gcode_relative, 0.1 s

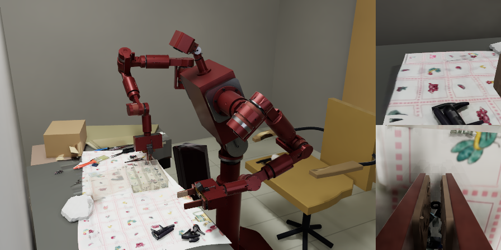R 377 -188 28, 0 11 -99, 100 7 0, 5. L 377 421 148, 100 1 -7, 1 -100 -1, 74. Base. Camera 727 1545 869, -29 -89 -34, -95 31 0

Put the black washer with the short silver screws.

T1 G91 G1 X0.0 Y1.3 Z12.5 A0.0 B0.0 C0.0 S1.9
